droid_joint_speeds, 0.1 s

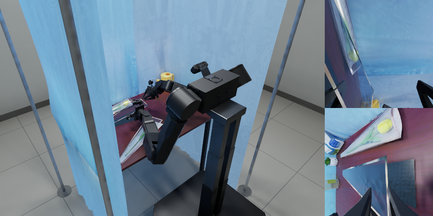R joints -42 7 39 -76 -74 -39 44, 584 14 121, 51 57 -64, -4 -73 -69, 23. L joints 16 -10 -26 82 105 0 20, 555 130 116, 100 -6 3, -3 0 100, 99. Camera -641 853 1045, 64 -52 -56, -63 -77 0

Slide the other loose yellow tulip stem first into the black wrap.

[0.02, 0.05, -0.02, -0.13, -0.01, -0.11, -0.02, 0.70, 0.00, 0.00, 0.00, 0.00, 0.00, 0.00, 0.00, 0.01]
